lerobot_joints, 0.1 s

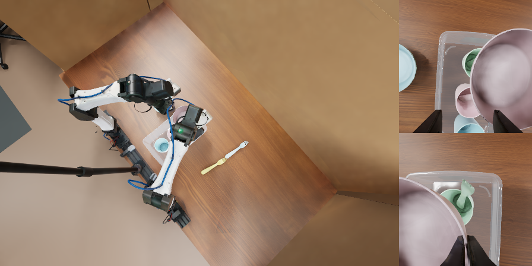R joints 30 97 99 -69 0 29, 336 -58 236, 32 20 -93, 2 -98 -20, 4. L joints -33 93 107 -81 -4 -39, 302 69 291, 35 -16 -93, 11 -97 21, 39. Camera 204 -263 1168, 14 17 -98, 77 -64 0
{"right_j1.pos": 30.0, "right_j2.pos": 96.7, "right_j3.pos": 98.6, "right_j4.pos": -69.3, "right_j5.pos": -0.1, "right_j6.pos": 28.7, "right_grip.pos": 4, "left_j1.pos": -33.2, "left_j2.pos": 93.4, "left_j3.pos": 107.2, "left_j4.pos": -81.3, "left_j5.pos": -3.6, "left_j6.pos": -38.8, "left_grip.pos": 41}

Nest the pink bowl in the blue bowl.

{"right_j1.pos": 30.0, "right_j2.pos": 96.7, "right_j3.pos": 98.6, "right_j4.pos": -69.3, "right_j5.pos": -0.1, "right_j6.pos": 28.7, "right_grip.pos": 0, "left_j1.pos": -32.7, "left_j2.pos": 93.8, "left_j3.pos": 103.9, "left_j4.pos": -77.0, "left_j5.pos": -3.0, "left_j6.pos": -38.6, "left_grip.pos": 42}
